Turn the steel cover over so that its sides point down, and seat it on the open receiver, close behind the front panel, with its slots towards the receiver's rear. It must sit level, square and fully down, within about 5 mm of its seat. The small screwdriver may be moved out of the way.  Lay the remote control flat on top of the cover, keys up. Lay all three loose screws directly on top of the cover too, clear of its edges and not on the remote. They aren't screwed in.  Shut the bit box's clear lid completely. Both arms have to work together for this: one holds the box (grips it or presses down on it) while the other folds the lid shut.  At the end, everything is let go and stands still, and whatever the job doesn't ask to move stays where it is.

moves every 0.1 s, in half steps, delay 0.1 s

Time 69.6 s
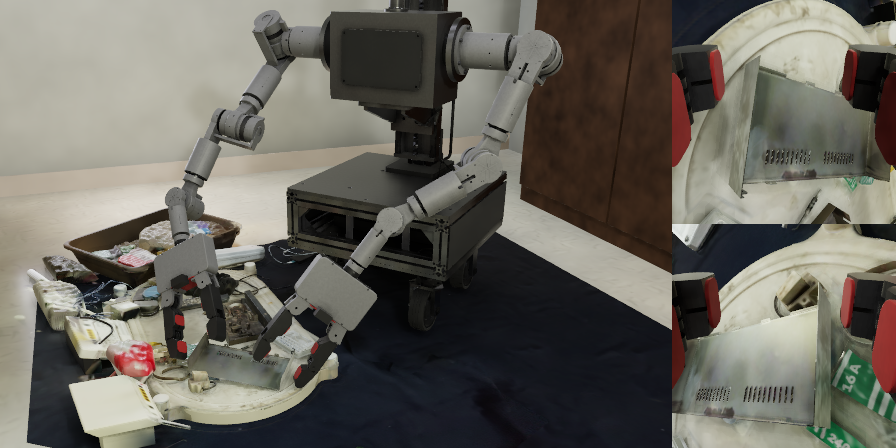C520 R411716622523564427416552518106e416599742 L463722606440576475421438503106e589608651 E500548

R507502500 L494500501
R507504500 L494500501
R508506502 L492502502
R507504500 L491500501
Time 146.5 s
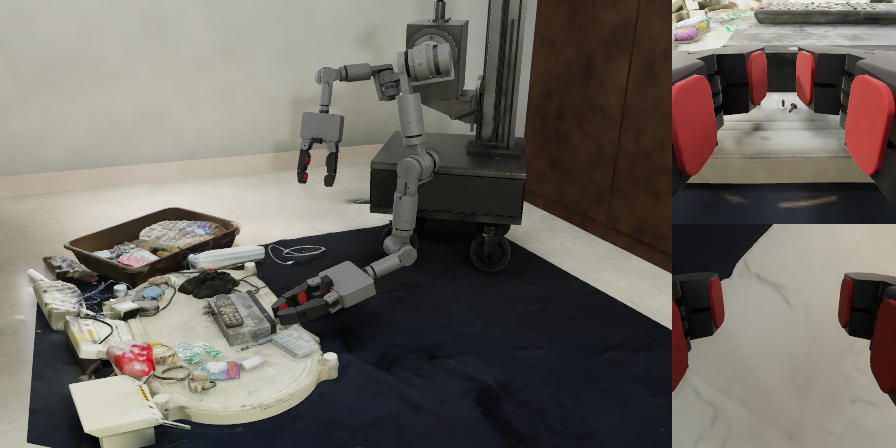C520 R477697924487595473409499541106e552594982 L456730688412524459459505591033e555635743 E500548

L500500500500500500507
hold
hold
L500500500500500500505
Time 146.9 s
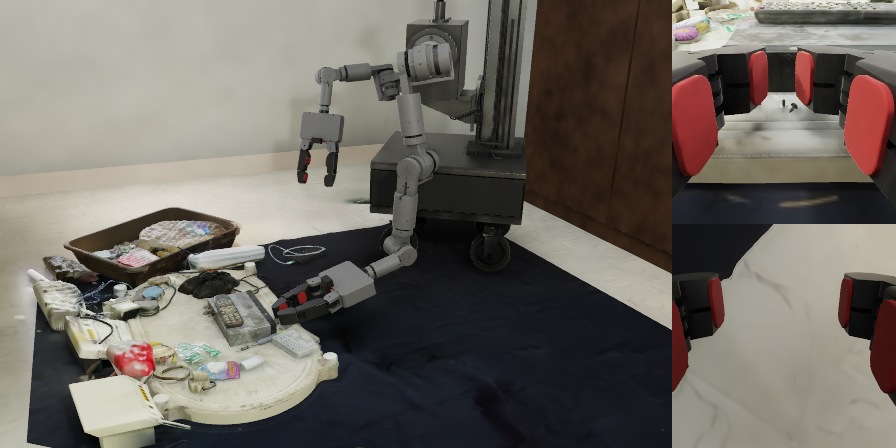C520 R477697924487595473409499541106e552594982 L456730688412524459459505591035e555635743 E500548

L500502500500500500506
hold
hold
L500500500500500500505
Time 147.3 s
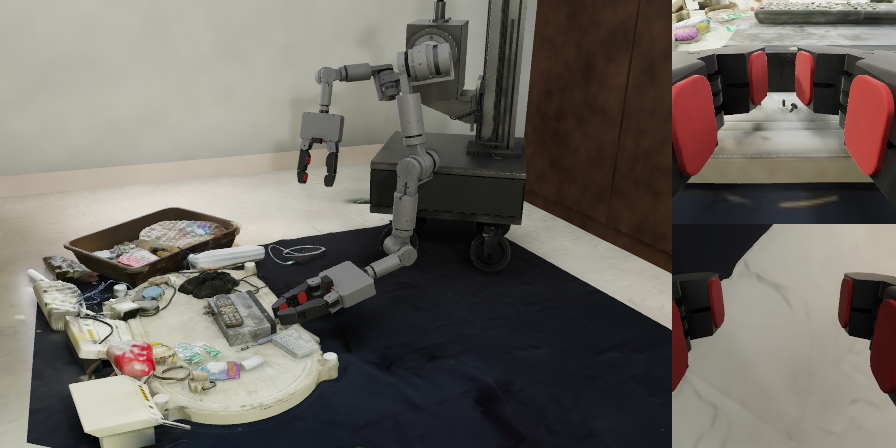C520 R477697924487595473409499541106e552594982 L456730688412524459459505591033e555635743 E500548

L500500500500500500507
hold
hold
L500500500500500500506
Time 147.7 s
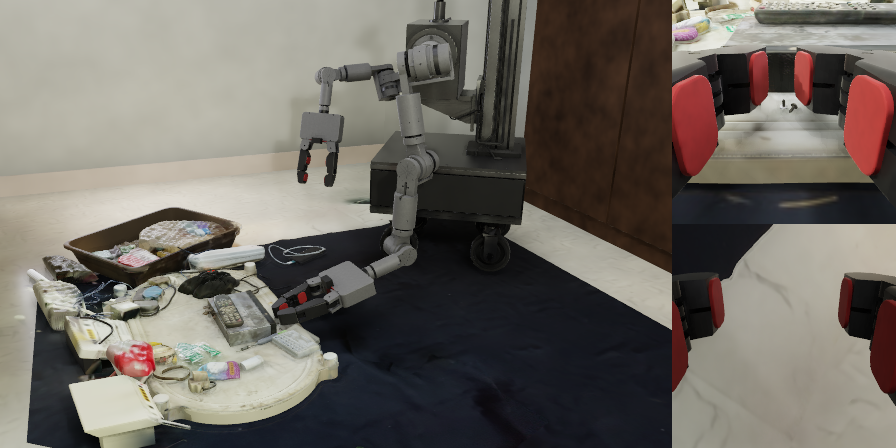C520 R477697924487595473409499541106e552594982 L456730688412524459459505591037e555635743 E500548

L500500500500500500506
hold
L498502501498500499500
L498504499495502497506
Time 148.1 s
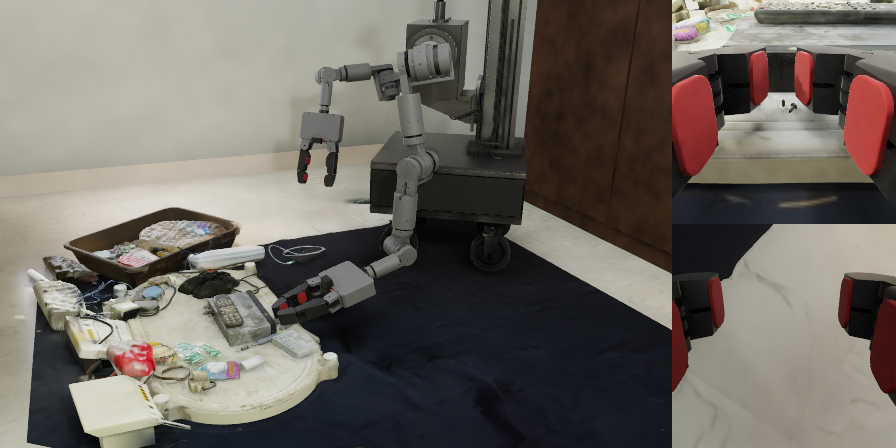C520 R477697924487595473409499541106e552594982 L456730688412524459459506591036e555635743 E500548

L498504499496502499506
hold
hold
L500502500498500501507
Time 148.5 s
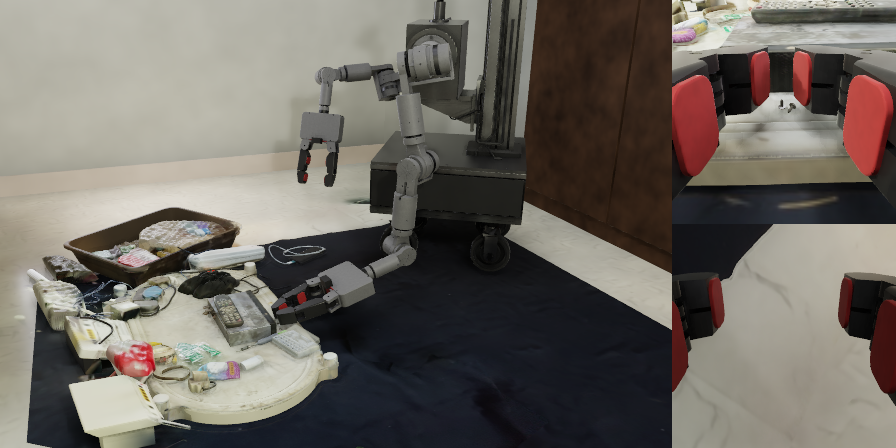C520 R477697924487595473409499541106e552594982 L456731688412524459459507591042e555635743 E500548

hold
hold
hold
L500502500500500500508
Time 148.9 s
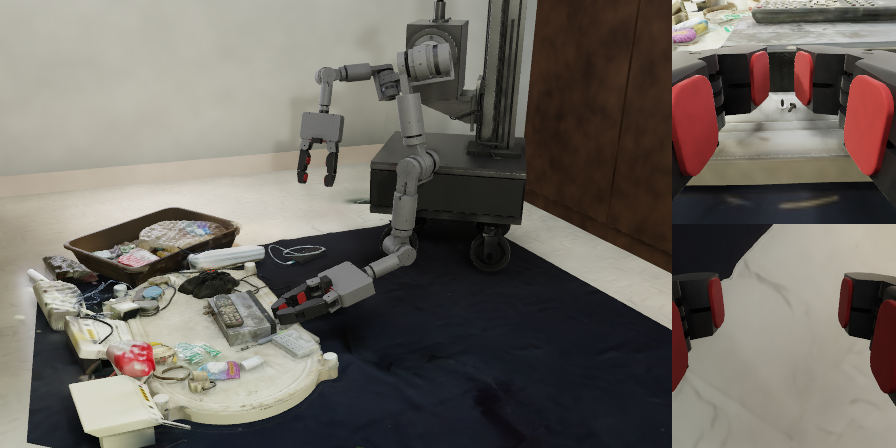C520 R477697924487595473409499541106e552594982 L456731688412524459459508591041e555635743 E500548

hold
hold
hold
L500500500498500501507
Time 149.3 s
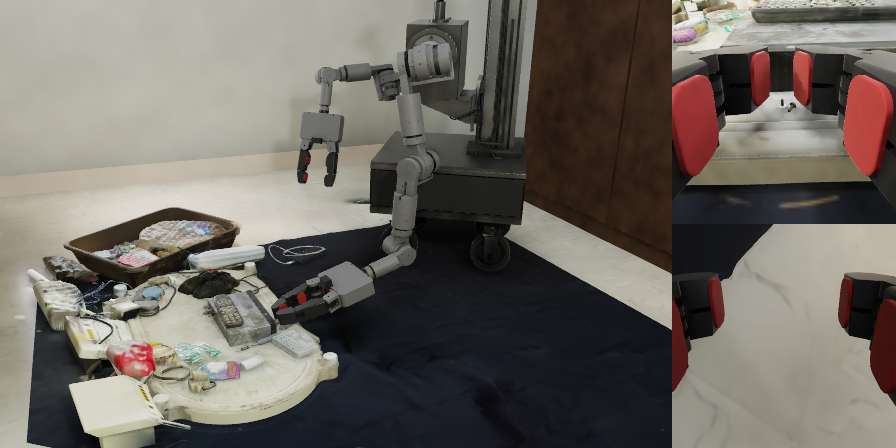C520 R477697924487595473409499541106e552594982 L456731688412524459459508591043e555635743 E500548

hold
hold
hold
L500500500501500502509
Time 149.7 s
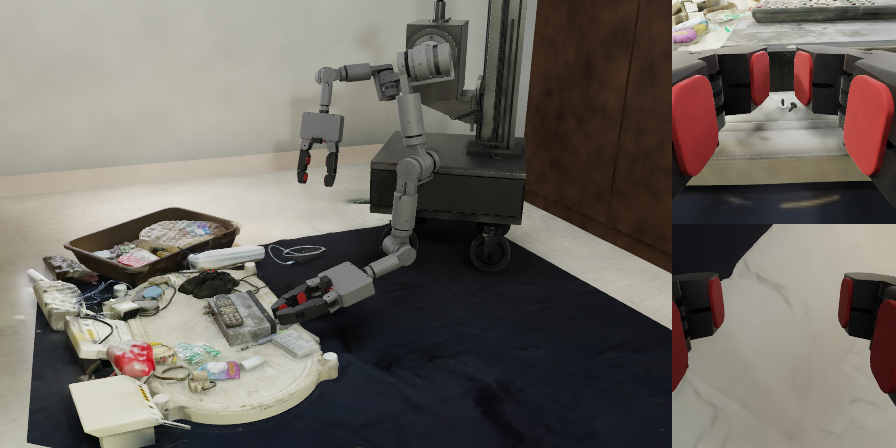C520 R477697924487595473409499541106e552594982 L456731688412524459459508591043e555635743 E500548

hold
hold
hold
L500502500500500500508
